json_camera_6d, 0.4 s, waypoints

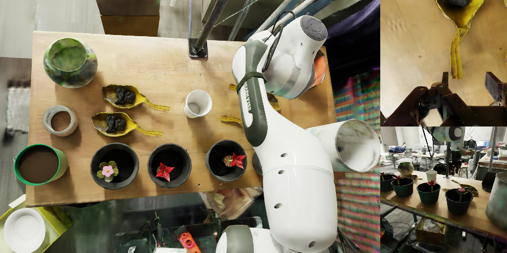R 190 -153 823, -21 18 96, -27 93 -23, 50. Camera 842, 21 -16 -97
{"arm": {"position": [0.190, -0.153, 0.823], "rotation": [0.938, 0.312, 0.151, -0.274, 0.933, -0.232], "gripper": 0.050}}

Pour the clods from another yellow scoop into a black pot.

{"arm": {"position": [0.182, -0.148, 0.872], "rotation": [0.939, 0.314, 0.137, -0.281, 0.935, -0.217], "gripper": 0.050}}
